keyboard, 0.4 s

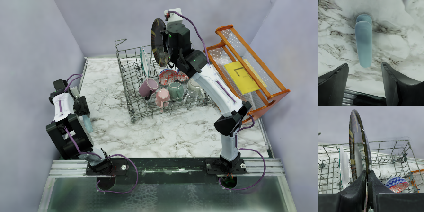R 46 515 631, -15 16 98, 98 -7 16, 5. L -402 849 411, -10 97 24, 92 -1 40, 52. Camera 948, 1 87 49, 100 -1 0

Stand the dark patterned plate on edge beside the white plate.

R> a56 f50 w30 i5 e1 l4 x5 L> d3 r29 w4 i1 j1
